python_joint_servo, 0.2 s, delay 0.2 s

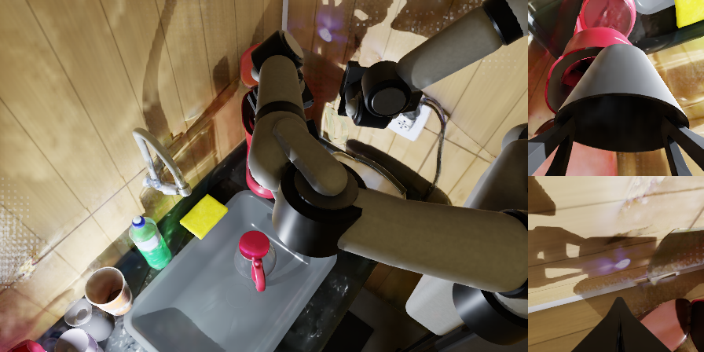R joints -142 16 -115 -109 -21 -42 -86, 353 -156 519, 55 -80 -25, -7 25 -96, 0. L joints -95 28 -77 -89 -40 -48 -46, 457 -27 437, 33 -13 -93, 39 92 1, 69. Camera 114 440 1064, 35 -43 -83, -78 -62 0
right.servo_j([-2.475, 0.282, -2.013, -1.906, -0.373, -0.739, -1.502])
right.gripper.move(0.000)
left.servo_j([-1.656, 0.493, -1.346, -1.553, -0.699, -0.844, -0.798])
left.gripper.move(0.069)

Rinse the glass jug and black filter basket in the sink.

left.servo_j([-1.669, 0.690, -1.373, -1.759, -0.721, -0.807, -0.780])
left.gripper.move(0.085)
